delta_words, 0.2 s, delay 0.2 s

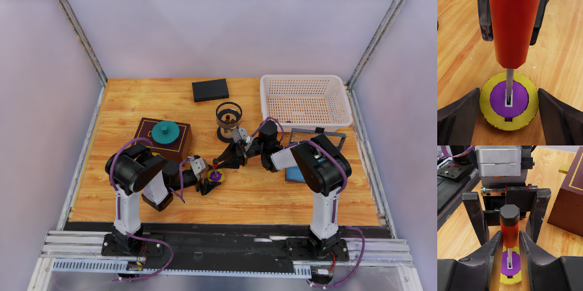R -12 852 426, -95 1 -31, -31 -2 95, 18. L -27 943 423, 91 19 37, 38 -1 -92, 65. Camera 976, -1 86 50, 100 2 0

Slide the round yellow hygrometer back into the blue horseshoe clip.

R right 1 down 11 near 3 tipnear 4 cw 20 tipright 2 close 18 L left 3 down 8 near 4 tipnear 2 tipleft 1 close 41
